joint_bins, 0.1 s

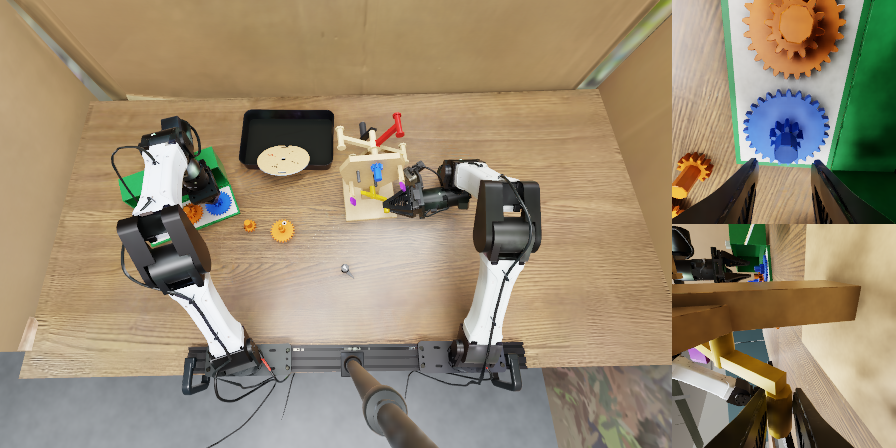R joints -2 134 84 -64 -76 -24, 367 -95 64, -7 97 -23, 1 -23 -97, 15. L joints 16 124 102 -69 0 -100, 402 365 72, 0 0 -100, 91 42 0, 33. Camera 33 34 893, 33 1 -94, -1 -100 -1

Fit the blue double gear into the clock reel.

128 128 128 128 128 128 0 128 128 125 131 128 128 98
